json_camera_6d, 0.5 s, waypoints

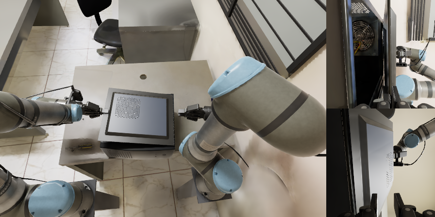R 88 22 849, -99 -2 12, -9 -51 -86, 25. L -281 16 836, 98 9 17, 19 -49 -85, 6. Camera 980, 6 -49 -87
{"right": {"position": [0.088, 0.022, 0.849], "rotation": [-0.076, 0.862, -0.502, -0.094, -0.507, -0.857], "gripper": 0.025}, "left": {"position": [-0.281, 0.016, 0.836], "rotation": [-0.006, -0.868, 0.497, 0.195, -0.489, -0.850], "gripper": 0.006}}

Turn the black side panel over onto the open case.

{"right": {"position": [0.094, 0.006, 0.820], "rotation": [-0.077, 0.861, -0.503, -0.400, -0.489, -0.775], "gripper": 0.043}, "left": {"position": [-0.281, 0.021, 0.846], "rotation": [-0.010, -0.869, 0.494, 0.365, -0.464, -0.807], "gripper": 0.026}}
